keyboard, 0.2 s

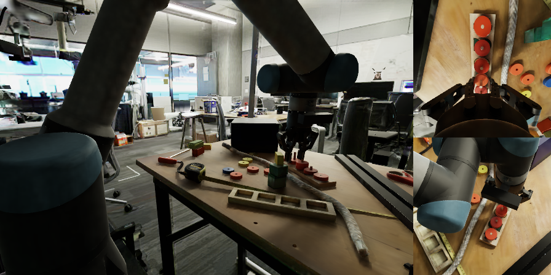R 282 211 657, -2 99 11, -98 0 -20, 33. Camera 250, 0 21 98, 100 2 0

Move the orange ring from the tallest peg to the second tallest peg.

> f1 z14
